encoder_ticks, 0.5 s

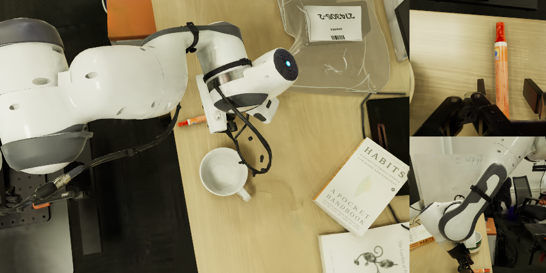R joints -2 57 8 -83 -8 114 1, 578 40 33, -45 -3 -89, -9 100 1, 48. Camera 523 -199 1147, 3 16 -99, 99 -17 0
2020,2695,2136,1100,1961,3347,2065,48

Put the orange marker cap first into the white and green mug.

2021,2691,2131,1058,1959,3402,2080,48
